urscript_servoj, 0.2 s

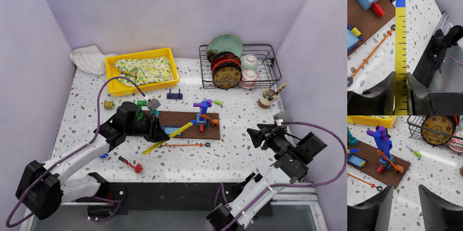R joints -52 32 44 -57 -73 -43, 191 -294 248, 88 42 -21, 43 -90 0, 39. L joints -35 66 39 -6 36 -23, 193 34 169, 22 -87 -44, -62 -47 63, 18. Camera -159 8 966, 49 -1 -87, 0 -100 1
servoj([-0.9087, 0.5522, 0.7653, -0.9932, -1.2670, -0.7510]) # right
rq_move(138) # right
servoj([-0.6081, 1.1535, 0.6855, -0.1055, 0.6221, -0.4087]) # left
rq_move(202) # left

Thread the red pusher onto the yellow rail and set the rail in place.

servoj([-0.6200, 0.4821, 0.6733, -0.5659, -1.0603, -0.4711]) # right
rq_move(135) # right
servoj([-0.4910, 1.1083, 0.7487, -0.2289, 0.7313, -0.6005]) # left
rq_move(246) # left
